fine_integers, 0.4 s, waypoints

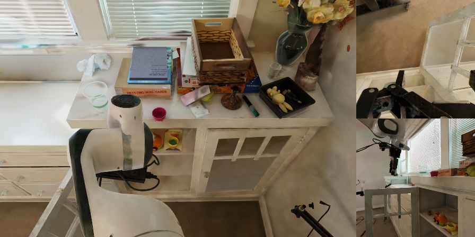R 442 87 412, -10 22 -97, 29 94 18, 88. Camera 96 -23 1143, 59 -14 -79, -23 -97 0
44184,8747,41197,-4169,-29652,-3051,8800

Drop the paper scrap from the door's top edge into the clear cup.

45079,11972,40228,-5912,-29525,-2702,7375
